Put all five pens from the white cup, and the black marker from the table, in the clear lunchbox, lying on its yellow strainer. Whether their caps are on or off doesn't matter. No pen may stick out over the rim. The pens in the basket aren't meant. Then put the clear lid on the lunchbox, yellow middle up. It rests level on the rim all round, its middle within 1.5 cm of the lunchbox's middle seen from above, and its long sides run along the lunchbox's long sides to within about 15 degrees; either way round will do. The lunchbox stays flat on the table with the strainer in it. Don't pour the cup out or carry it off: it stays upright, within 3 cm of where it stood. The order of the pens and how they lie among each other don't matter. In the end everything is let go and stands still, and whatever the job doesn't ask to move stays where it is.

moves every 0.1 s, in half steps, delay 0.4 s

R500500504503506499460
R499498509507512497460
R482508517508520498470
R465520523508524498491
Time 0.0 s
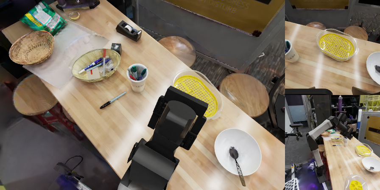C565 R520634291540566564586497449074

R436538532507526500509
R423548538510532499500
R411558542510534499500
R410560544510536499500
R411564542510538499500
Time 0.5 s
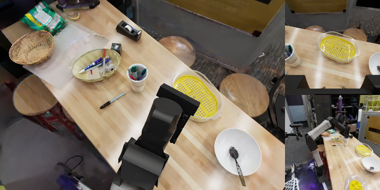C565 R515635295544562564583498445031

R411568539507538497500
R408578544505536496500
R408584544501536494500
R408586540501534494500
R411580535500534493500
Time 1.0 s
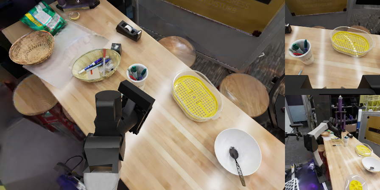C565 R489645305551559563577501437029

R410566537504532493500
R408554540507530492500
R411560542509528494500
R416568545507524492500
R446582547504520493500
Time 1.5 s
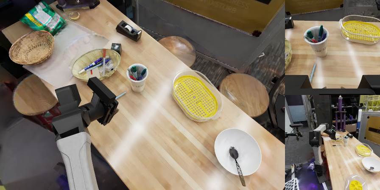C565 R466661316559558556569499427029

R469588547503516495500
R500578531499510495500
R514564523497506493500
R523546512497506493500
R527542502494506491500
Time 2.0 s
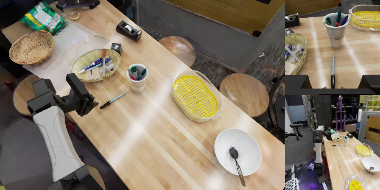C565 R447674327565555552561502421029

R521536496492504490500
R515532495491502492500
R512528496491502492500
R512528496491502492500
R512528496491502492500
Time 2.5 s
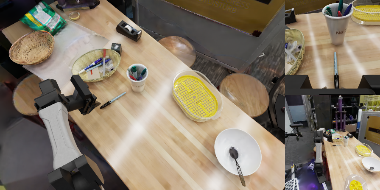C565 R449680330567555550558503419029

R512528496491502492500
R512526496491500492500
R510518495494500494500
R506508494
hold
R500496500
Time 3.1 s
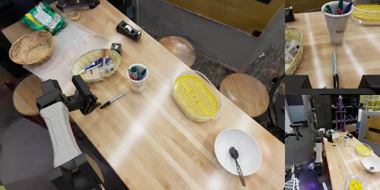C565 R450683330568555549558501418029

R499496502
R499496502
R497496501
R497496501
R498496499
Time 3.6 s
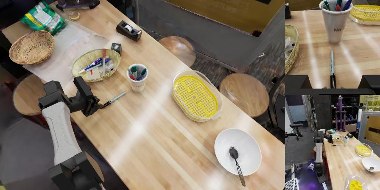C565 R451684329569555547558498418029

R498496499
R498496499
R498496499
R500496500
R500496500
R500496500
R500496500
R500496500
R500496500
R500498504
R501500510502498501500
R503502514
R510504515
R512506514
R513506513
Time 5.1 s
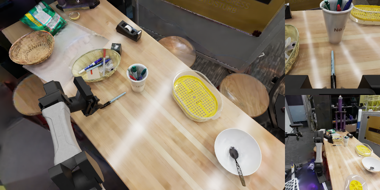C565 R451684330569554548558498419029

R513506513500498500500
R510508511
R513508510
R512502512
R512500512
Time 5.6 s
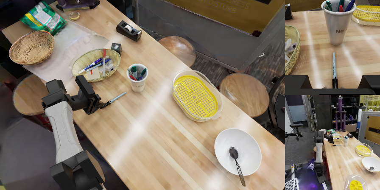C565 R452685332569554549559498419029

R512500512502498504500
R512502512
R510500511
R509498512501498505500
R509500512501496505500
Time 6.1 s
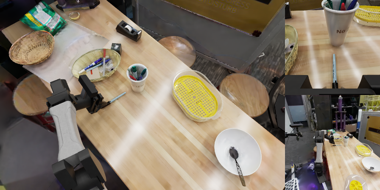C565 R455688334569553549559497419029

R508500510501496505500
R508502510501496505500
R506502513501498505500
R504502512500498507500
R504504512500498507500
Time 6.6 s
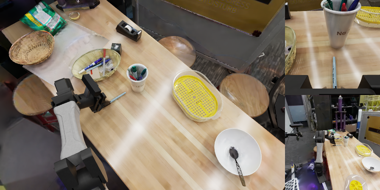C565 R458689335569553549560496420029

R507506511500498507500
R505508510501498505500
R505512508500498504500
R505512508501498505500
R502508508500498507500
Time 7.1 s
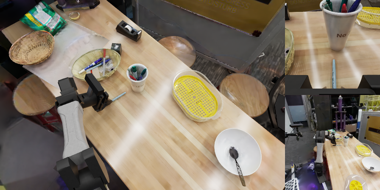C565 R460689337569553550560497420029

R503510507500498507500
R502508508501498505500
R499514506501498505500
R498514503501498505500
R497514505501498505500
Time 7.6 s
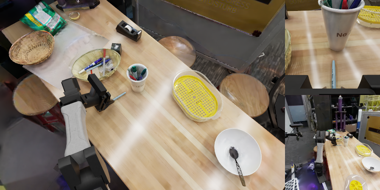C565 R462692338569553549559497420029

R498514503500498507500
R499512506500498507500
R500516504500498507500
R500516504
R498518503
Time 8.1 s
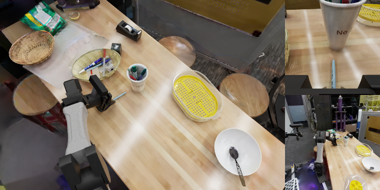C565 R462694338569552550560498420029

R497522501497500505500
R500500500500500500500
hold
hold
hold
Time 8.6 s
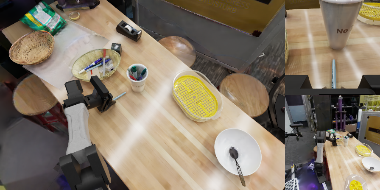C565 R462695338569552551560499420029

R500502500500500500471
R500502500500500500471
R500500500500500500484
R500502500500500500492
R500502500500500500492
R500502500500500500492
hold
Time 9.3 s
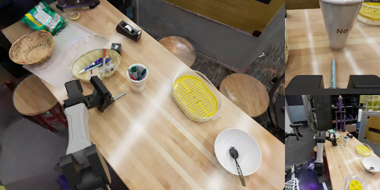C565 R462695338569552551560499420009

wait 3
R502494492496500500492
R506488487492500498492
R506464483489498495492
R507440481486498496492
R505398484489494498492
R503366490496492502492
R520356475501486505492
R537356459506480506492
R560382429503474507492
R572412415501470503492
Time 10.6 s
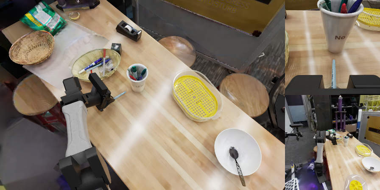C565 R463686337569553549561494421009

R580444418498464503492
R581460432497458501492
R595470464500454500492
R605474489503452499492
R612486524505452499492
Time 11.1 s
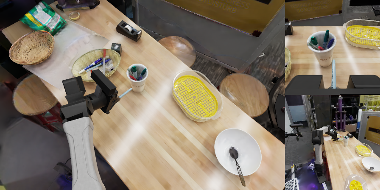C565 R474664324563552558568499427009

R611498549504452498492
R605512566503452499492
R603520574501454498492
R602528578500456500492
R604520579500456500492
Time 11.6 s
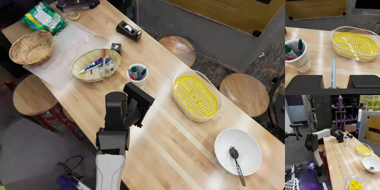C565 R504660314552553567579499439009

R606508576504458500492
R608504573504460500492
R614502574508462498492
R618504579509464496492
R599526567509470496492
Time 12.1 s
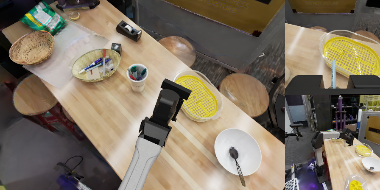C565 R530669323539558571588498453009

R579544555509476496492
R540564534505484499492
R521568527505490499492
R506560520505494499492
R501560514503494502492
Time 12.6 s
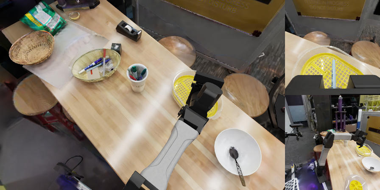C565 R555674333531555578593498464009

R498554511500496504492
R498548508497496505492
R495536509498496503492
R496528507
R498524508
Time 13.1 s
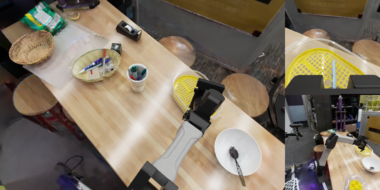C565 R558685334529554579594498466009

R498522508
R499520509
R498520508
R497520505
R497514505
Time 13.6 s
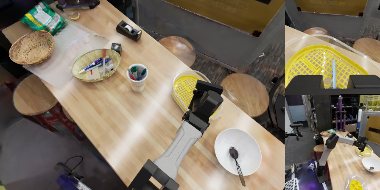C565 R557687333529555578594499466009

R498506503
R496504502
R497504501
R498504499
R498504499
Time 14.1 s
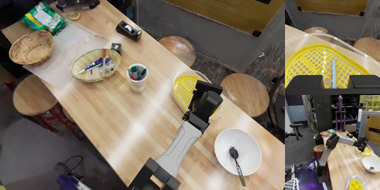C565 R558689334528555579594499467009

R498504499
R498504499
R498504499
R498504499
hold
R498504499
R498504499
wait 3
R498502499499500502518
R498502499499500502518
R498502499499500502517
R498504496
R499504497
R500504496
R500504496
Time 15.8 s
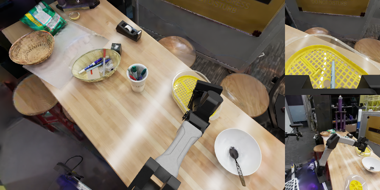C565 R557689335527555579595499468027

R500504496
R499496495
R496490491
R493466489500500500500
R489442487504498498500
R476402485509490494500
R465362488514482488500
R426342499517460484500
R395328516521442480500
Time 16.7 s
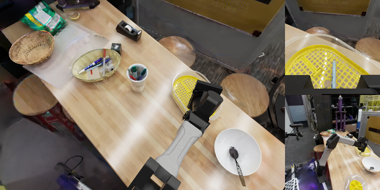C565 R557689334526556579595501468026

R364338527520430482500
R344360529517422484500
R338382524513420487500
R340396513511422490500
R347398510511424490500
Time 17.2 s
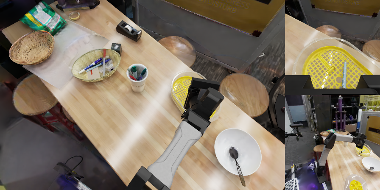C565 R544675333510556582599500488026

R349400509511424490500
R364414520512430491500
R376436527510436492500
R413470531510456492500
R448490536512474491500
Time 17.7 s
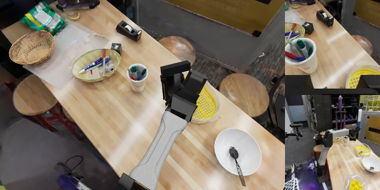C565 R514659338472555579593496536026

R475500518509488496500
R490496513509496496500
R500490512511498497500
R502480513514498497500
R502466515518498494500
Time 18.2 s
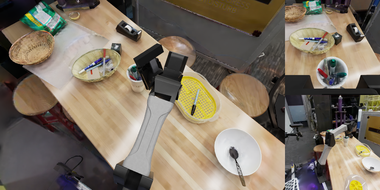C565 R497655344453555569580493560026

R504464516518498494500
R504464516518498494500
R502464515518498494500
R502466515518498494500
R502468513516498496500
R500472507511498497500
R499478502508500498500
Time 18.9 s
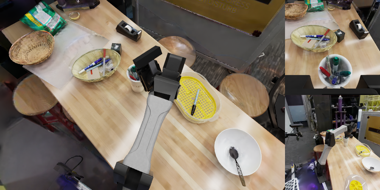C565 R497658344453556568580495560026

R498482496
R499484495
R497490493
R497498493
R499508497
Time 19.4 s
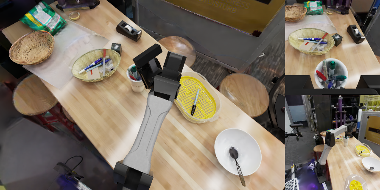C565 R497655346453553571579490560026

R499514497
R500514500
R500512500
R500506500
R500506500
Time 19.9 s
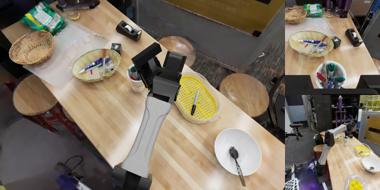C565 R497652346454551572579487560026

R500506500
R500506500
R500506500
R500506500
R500506500
R500506507
R499506513498502499500
R491510527
R484514542
R479520553
R478524559504504498500
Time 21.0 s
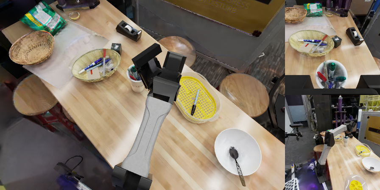C565 R497653346453552572579489560026

R485526556504504498500
R492526551507504497500
R498534546505504496500
R503540542505504496500
R500542538501504498500
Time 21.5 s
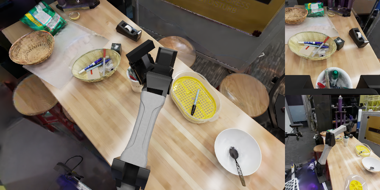C565 R490657352452552570579490561026

R497544536
R495536532497504498500
R493530526
R497522524499502497500
R501512522
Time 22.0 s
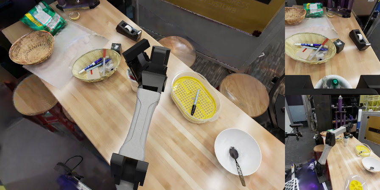C565 R488662358452551571579489561026

R503506518
R502506515
R502506515
R501504514
R501506514
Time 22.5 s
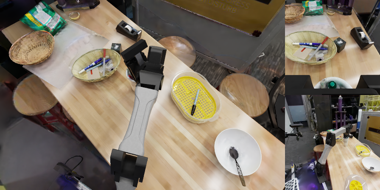C565 R486665359452552570579490561026

R502504513
R502500508
R506496506
R504496505
R502496504
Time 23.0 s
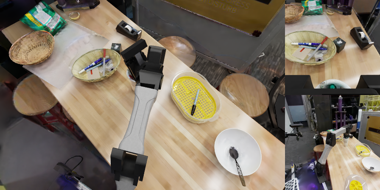C565 R486666360452553570579490561026

R503496502
R503496502
R503496502
R502496501
R502496501
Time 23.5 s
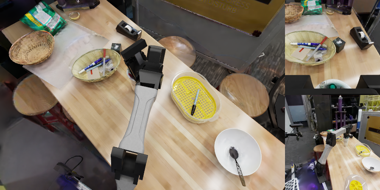C565 R486666361453552571579490560026

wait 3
R500498500500498500495
R500498500500498500495
R500500500500498500489
R499504497497498501490
R499508495497498501491
R499508495497498501492
R499508495497498501495
R499508495497498501495
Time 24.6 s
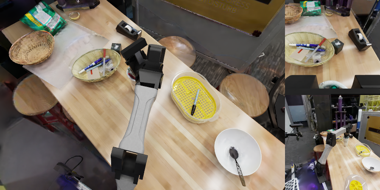C565 R487665362453552572579488560017

R499508495497498501505
R498508496
R498508496
R498506496
R499506497
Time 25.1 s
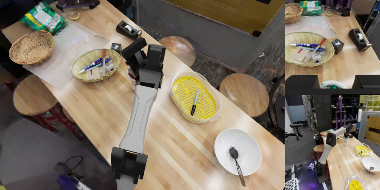C565 R487665362453552572579488560016

R498508496
R498506496
R499506497
R499506497
R499506497
R498506496
R499506497
R499506497
R499506497
R499506497
R499506497
R499506497
R501506498
R501506498
R501506498
R499506497
R499504497
R501504498
R503504499
R501504498
R500504493495502501500
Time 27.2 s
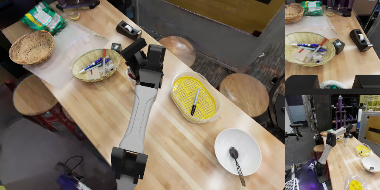C565 R486665362452551571578488561016

R498502487492502502500
R495482485492502502500
R494464482495502501500
R493428481507502500500
R492390483521500496500
R493358473531500495500
R494326459538500495500
R494300452546500493500
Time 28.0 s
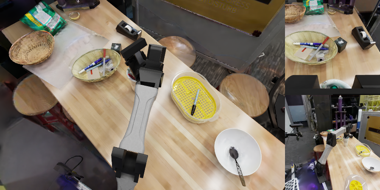C565 R485665359451555568578493562016

R493288449551498493500
R498306457549498492500
R503332464544500494500
R505364477539500493500
R501380482535500493500
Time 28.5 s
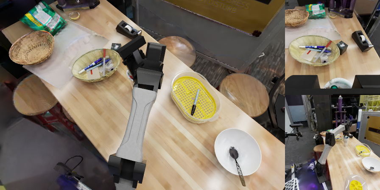C565 R484650353452550572578488561016

R499392486532498494500
R498396487532498494500
R497402489530498493500
R499408490529498494500
R499408490529498494500
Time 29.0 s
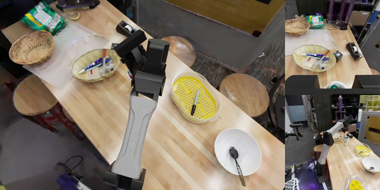C565 R485639350453544576579483559016

R499408490529498494500
R499412490527498493500
R497426493524498496500
R497450498516500496500
R500486504507500500500
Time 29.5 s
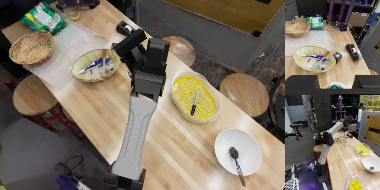C565 R485636349453543577579481558016

R502514508
R503528511493500500500
R503532507492500502500
R503528507492500502500
R503528507492500502500
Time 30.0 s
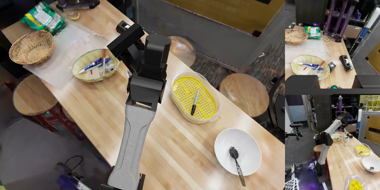C565 R485623348453532582578470556016

R502520504495500501500
R501516503
R502514501
R502510501
R502510501
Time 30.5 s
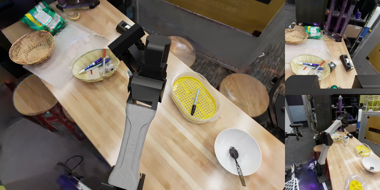C565 R485625348453533582578471556016

R502508501
R500506500
hold
hold
hold
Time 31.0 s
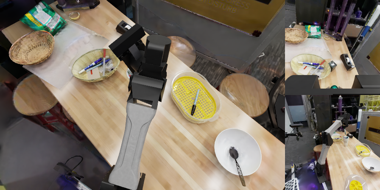C565 R485626349453534581578473556016

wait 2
R504492500503502502508
R511484502506502506500
R534476502510506511500
R555460503516510512500
R583456501521516515500
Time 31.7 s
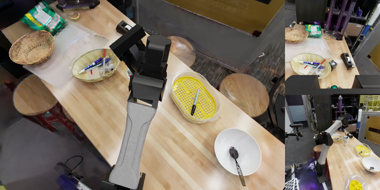C565 R485627349453535581578474557016

R601450496525520517500
R613454491527522517500
R617452489531522514500
R612460489532520513500
R607468490532520513500
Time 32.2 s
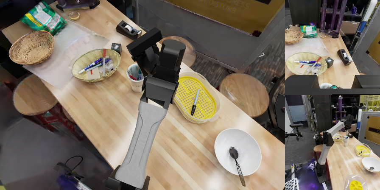C565 R496631350456532584584482551016

R604478491530518511500
R603482492529518510500
R606482492528520508500
R610490496527520509500
R599518502521518508500
